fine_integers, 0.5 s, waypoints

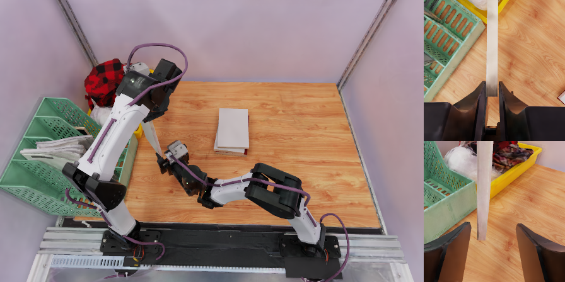R 280 198 153, 79 61 7, 62 -79 0, 55. L 326 233 306, 54 46 -70, 58 -81 -7, 12. Camera -168 13 939, 53 2 -85, 3 -100 -1
27966,19806,15258,-17647,-6063,-18938,5515,32586,23344,30593,-25359,-7748,-10181,1180

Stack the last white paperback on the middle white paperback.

32752,21893,17234,-17443,-5487,-19941,5590,33284,22134,31507,-25577,-7824,-10905,0
